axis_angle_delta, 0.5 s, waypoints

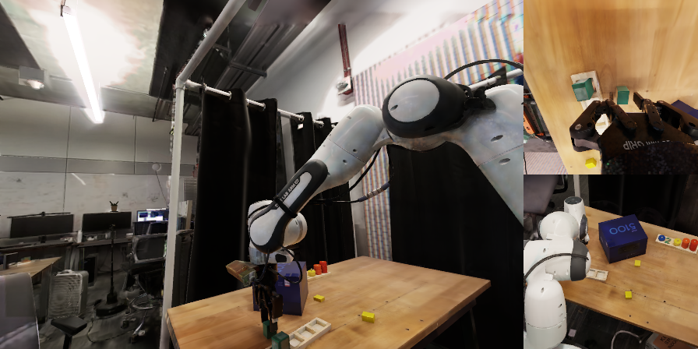R 541 244 32, -2 -1 -100, 100 6 -2, 46. Camera -59 514 366, 90 -41 14, -41 -91 -5

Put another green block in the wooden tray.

position: -0.1 0.0 -0.2; rotation: 0.47 -0.88 0.00 1.0; gripper: 0.0
